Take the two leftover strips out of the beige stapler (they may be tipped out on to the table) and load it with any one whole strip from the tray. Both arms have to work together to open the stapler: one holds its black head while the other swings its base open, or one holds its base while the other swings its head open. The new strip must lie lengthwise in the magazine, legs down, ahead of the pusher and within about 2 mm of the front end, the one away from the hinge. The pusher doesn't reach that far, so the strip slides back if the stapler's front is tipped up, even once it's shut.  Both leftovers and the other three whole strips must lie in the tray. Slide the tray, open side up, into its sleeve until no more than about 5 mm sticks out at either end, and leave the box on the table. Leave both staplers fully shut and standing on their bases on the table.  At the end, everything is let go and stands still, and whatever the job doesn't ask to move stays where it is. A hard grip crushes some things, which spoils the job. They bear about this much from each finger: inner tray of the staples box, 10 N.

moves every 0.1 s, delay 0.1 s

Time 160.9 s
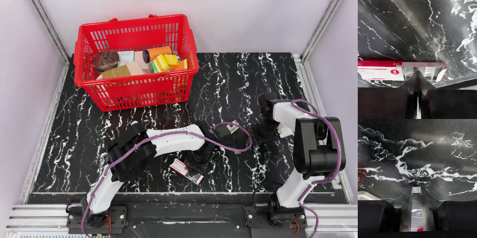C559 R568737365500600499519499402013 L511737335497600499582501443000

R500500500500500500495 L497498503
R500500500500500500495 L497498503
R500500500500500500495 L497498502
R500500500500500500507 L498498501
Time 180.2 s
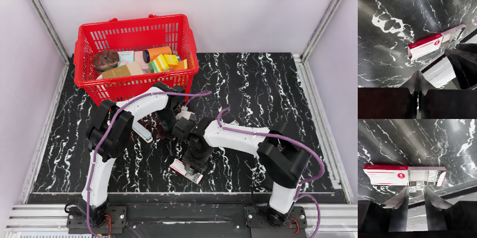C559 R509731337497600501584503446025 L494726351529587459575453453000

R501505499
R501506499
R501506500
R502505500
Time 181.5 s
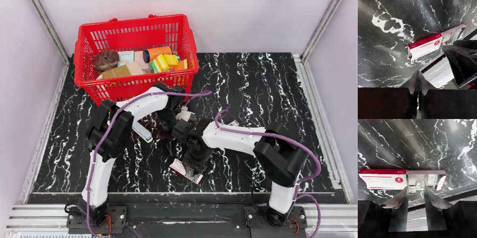C559 R509733336498600500585501447025 L494726351529587459575453453000

hold
hold
hold
hold
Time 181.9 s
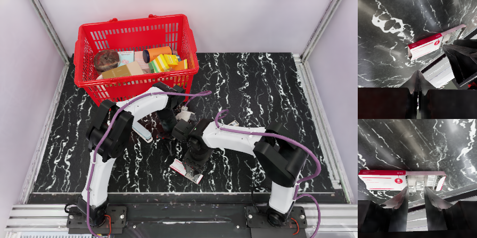C559 R510733337499600501584501446025 L494726351529587459575453453000

R501494501
R502488501499501500500
R502485501
R502483501
R499486502
R497489504
R496493505501501503500
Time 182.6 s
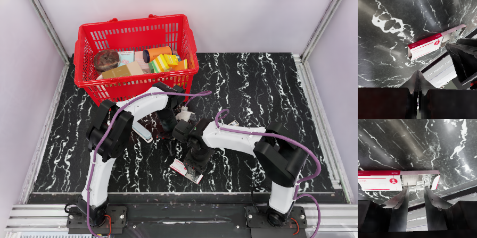C559 R511733336502600499584498446025 L494726351529587459575453453000

R496496505501501503500
R496498505501501503500
R496500504
R497500504
R498499503
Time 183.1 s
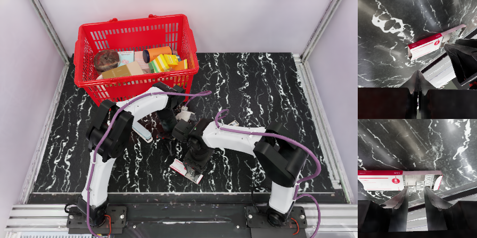C559 R510733336500600500584500446025 L494726351529587459575453453000

R499498502
R499498502
R499498502
R499498502
R499498501
hold
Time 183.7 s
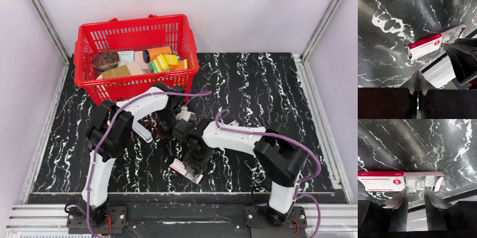C559 R510734337500600500584500446025 L494726351529587459575453453000

R499499500
R499498500
R499499500
hold
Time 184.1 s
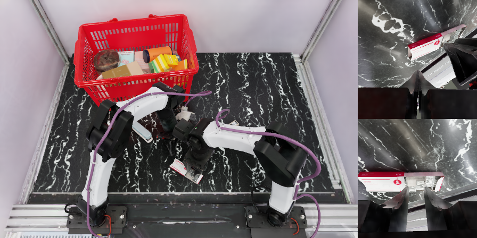C559 R510733337500600500584500445025 L494726351529587459575453453000

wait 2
R500501500
R501502499500499499500
R501504499
R502506498499499498500
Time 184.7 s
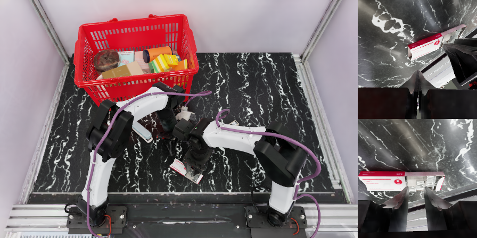C559 R510733337499600500584501445025 L494726351529587459575453453000

R502505498
R502505498
R502505498
R502505498
R502505498
R502505498
R502503499
R501501499
hold
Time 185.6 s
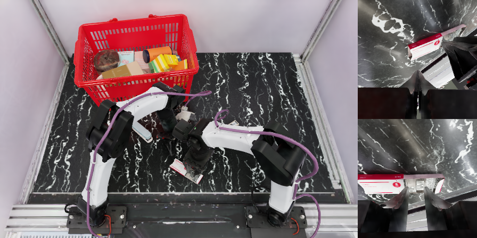C559 R510735337500600499584499445025 L494726351529587459575453453000

hold
R501501499
R502502499500500498500
R502502499
R502502500
R502501500
hold
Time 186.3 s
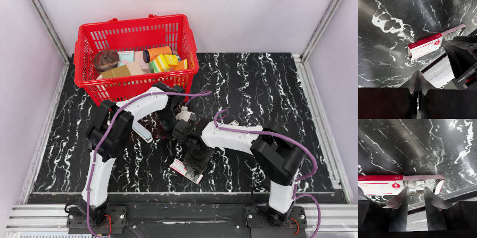C559 R510735337501600498584498445025 L494726351529587459575453453000

hold
hold
R501500500500500499514
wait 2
R499500501500500501494
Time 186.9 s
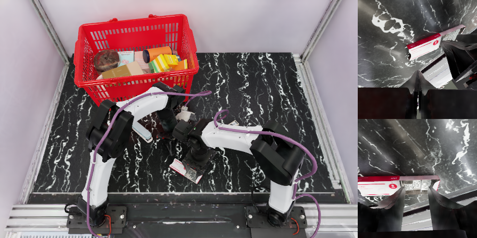C559 R511735336502600498584497445037 L494726351529587459575453453000

R498500501500500501495
R498500501500500501494
hold
R498499501
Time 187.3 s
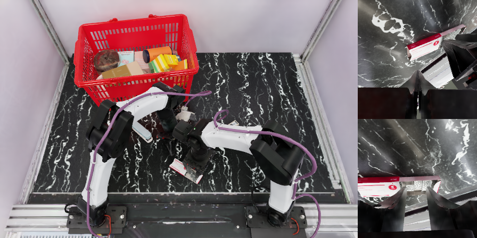C559 R511736336502600498584497445032 L494726351529587459575453453000

R498499501
R498499501
R498499501
R498499501
R498499501
R498491501
R498483501
R498475501
R499469500
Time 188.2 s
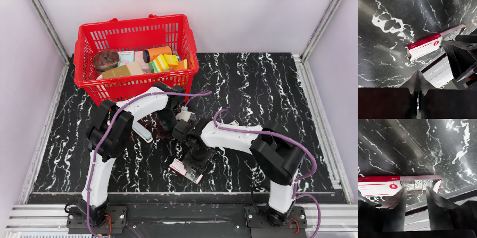C559 R511735337502600498584497445031 L494726351529587459575453453000

R504467496502500502500
R508466493504500504500
R514472489508500507500
R520483487511501509500
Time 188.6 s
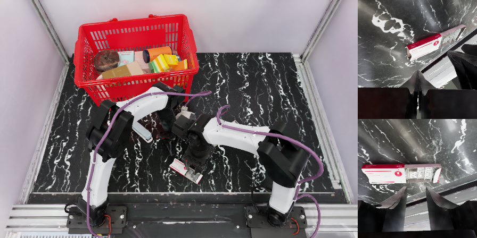C559 R510727337499600500584501445031 L494726351529587459575453453000

R526495484512501509500
R522500487515502511500
R510499496512502509500
R505498499513502510500
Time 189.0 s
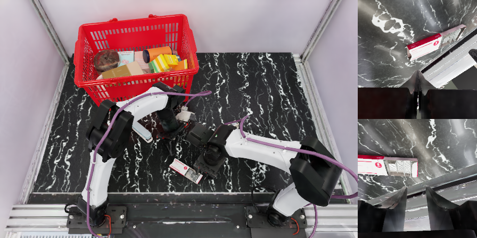C559 R519725330492599509584511446031 L494726351529587459575453453000

R502498502512503509500
R507501498512503509500
R506498500509502507500
R503497502509502507500
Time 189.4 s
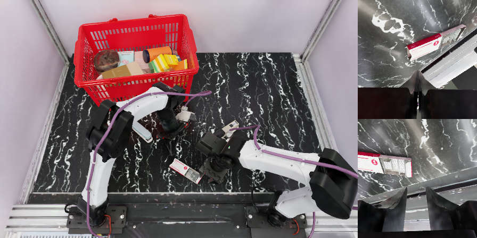C559 R522726328486597518582522447031 L494726351529587459575453453000

R502498503508502506500
R505501500508502506500
R506500499508502506500
R506499499508502507500
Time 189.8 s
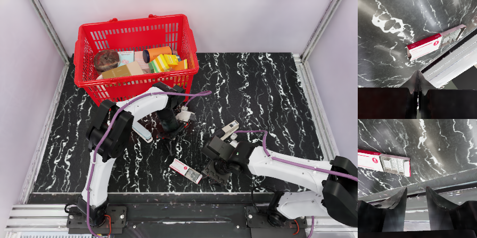C559 R524725328481595523581528448031 L494726351529587459575453453000

R503499501507502505500
R501500502505502504500
R499500504504502503500
R499501504503502502500
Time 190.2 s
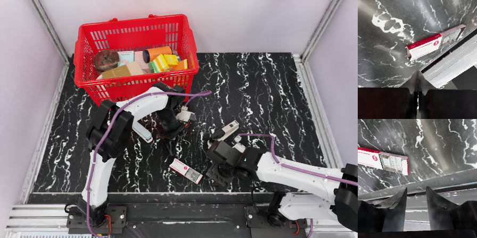C559 R525725327478594527580534450031 L494726351529587459575453453000

R500501503503502502500
R500500503503502502500
R500500503502502502500
R499499502
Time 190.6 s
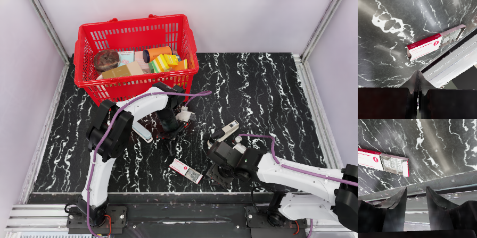C559 R525725327477593529579535449031 L494726351529587459575453453000

R499499502
R500500501
hold
hold
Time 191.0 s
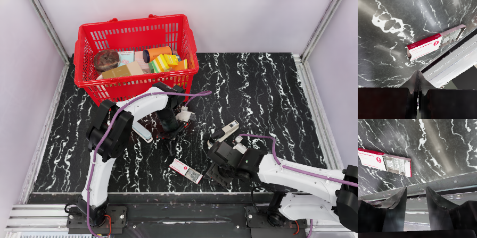C559 R525725328476592530578537449031 L494726351529587459575453453000

hold
R500501499500499499495 L505504495502500499500
R500501499500499499495 L510507490503500498500
R499508500500499499494 L512511487504500497500
R498515501500499499494 L516510487505500496500
R497522501500499499495 L515509493505500496500
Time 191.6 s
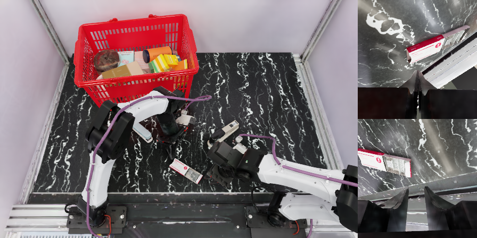C559 R525726328476592530578537449025 L494730348529587459575453453000

R496524502500499499494 L511508498503499497500
R495516503500499501494 L508505502502499498500
R493512504501499502494 L505505501
R492509504501499502494 L504506500499499500500
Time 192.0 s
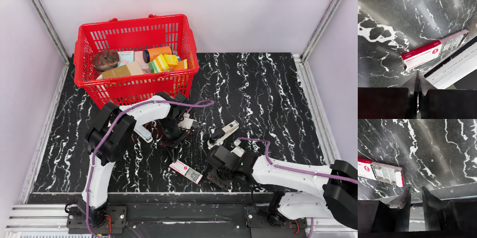C559 R525732328478593529578535448018 L496731346530587461574453452000

R493510502501498501494 L503508498
R494510502500498500494 L502508498
R494509503500499500495 L502510498498500501500
R492507504500499500495 L501512497497500501500
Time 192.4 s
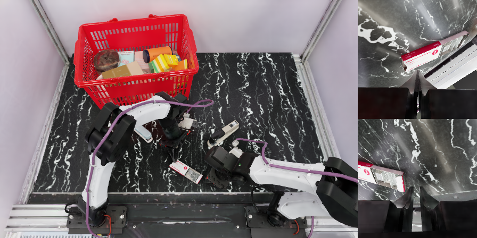C559 R524735328477593530578536449009 L496732347530587462575453453000

R492507504500499500495 L500514496496500502500
R493505504500499501495 L500514496496500502500
R494502503 L500513496496500502500
R495500502 L501511497497500501500
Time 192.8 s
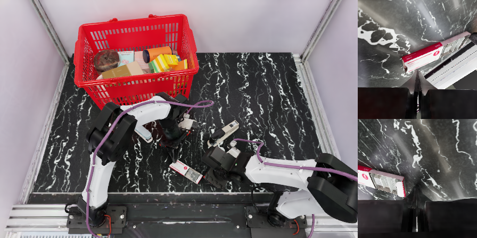C559 R522737329477593529578535449000 L496733346529587461575454453000

R496500500 L502510497
R497501500500498500507 L502510498
R498501500 L502510498
L501509497
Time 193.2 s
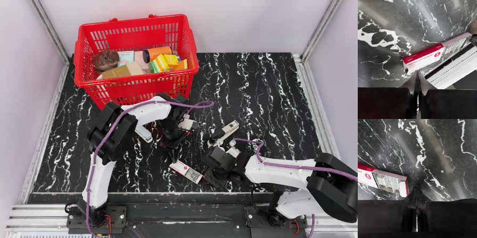C559 R522737330476592530578536449000 L496734346529587460575454453000

L501505497
L501505498
L500505497
L500504498
